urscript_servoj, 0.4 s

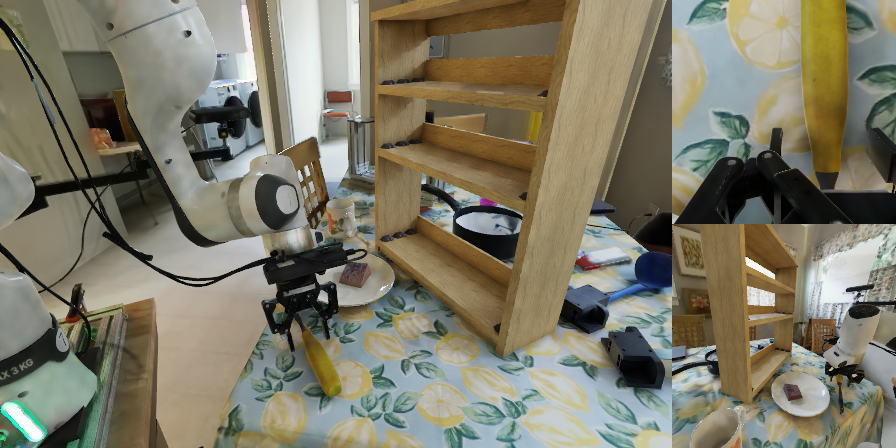R joints -18 18 15 -145 -61 149 -34, 423 -56 15, 0 -38 -93, -100 2 -1, 61. Camera 297 -529 490, 34 83 -43, 91 -40 -5
servoj([-0.3180, 0.3063, 0.2578, -2.5234, -1.0592, 2.6064, -0.5933])
rq_move(69)

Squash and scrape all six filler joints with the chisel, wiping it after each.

servoj([-0.5929, 0.2236, 0.3789, -2.6106, -0.5687, 2.7960, -1.1871])
rq_move(70)
